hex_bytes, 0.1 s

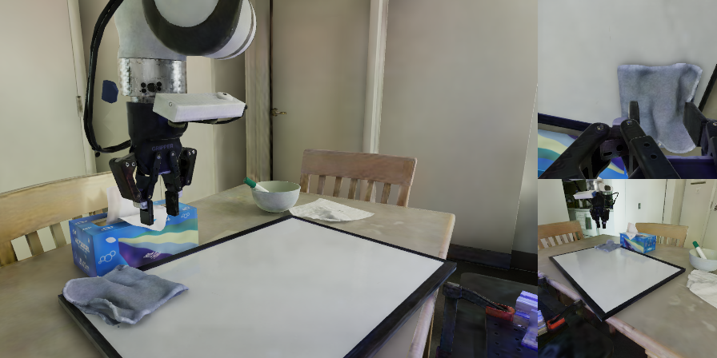R -163 163 506, -2 100 3, -53 1 -85, 45. Camera 325, 0 21 98, 100 0 0

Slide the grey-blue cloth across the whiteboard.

78E82D8927FD8157FC7C7
